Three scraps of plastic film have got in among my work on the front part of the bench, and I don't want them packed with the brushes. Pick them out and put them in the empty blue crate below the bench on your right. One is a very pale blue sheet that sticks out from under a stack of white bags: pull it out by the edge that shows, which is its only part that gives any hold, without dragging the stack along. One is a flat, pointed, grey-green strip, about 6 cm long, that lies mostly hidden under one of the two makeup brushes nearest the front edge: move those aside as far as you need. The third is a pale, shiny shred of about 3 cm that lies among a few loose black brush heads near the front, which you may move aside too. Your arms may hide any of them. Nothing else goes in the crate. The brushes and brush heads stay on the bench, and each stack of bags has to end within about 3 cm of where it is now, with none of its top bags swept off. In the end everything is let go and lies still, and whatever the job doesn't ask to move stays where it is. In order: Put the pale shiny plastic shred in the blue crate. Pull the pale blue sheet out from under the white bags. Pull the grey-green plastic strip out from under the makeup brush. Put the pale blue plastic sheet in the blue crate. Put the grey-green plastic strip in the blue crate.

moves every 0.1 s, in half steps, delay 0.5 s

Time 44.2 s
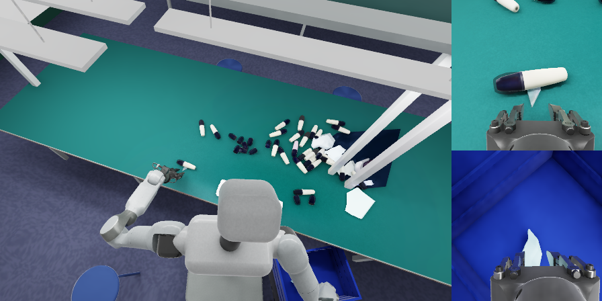C561 R622930243481598510553501585039e597774219 L426858414535577554584500446043e377770294

L506504511500506500500e501494522
L506506511500506500500e501492520
L501508510498506500500
L501504510
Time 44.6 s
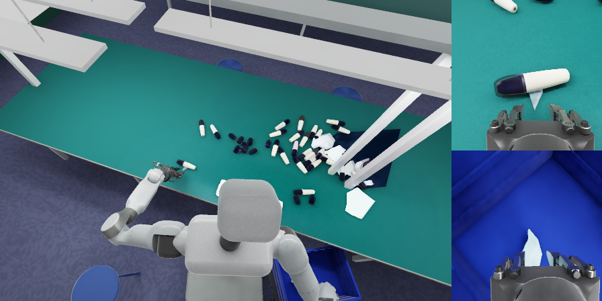C561 R622930243481598510553501585039e597774219 L426859416536577553583500444043e377770297

L503508506
L502510502
L502510500
L502510500
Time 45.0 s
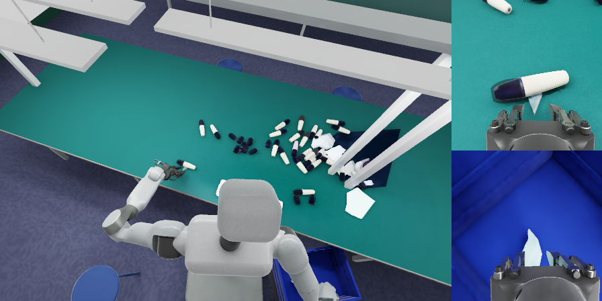C561 R622930243481598510553501585039e597774219 L428860418539577551580500439043e378770301

L504510499
L504510499
L504510499e499494506
L502512500e497494508
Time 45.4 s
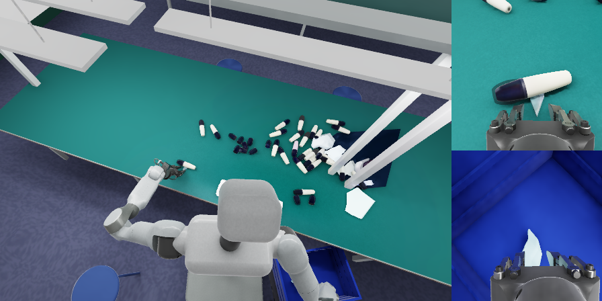C561 R622930243481598510553501585039e597774219 L427861419539577550579500439043e378770302

L497512496
L500500500
L500500500500500500500
hold
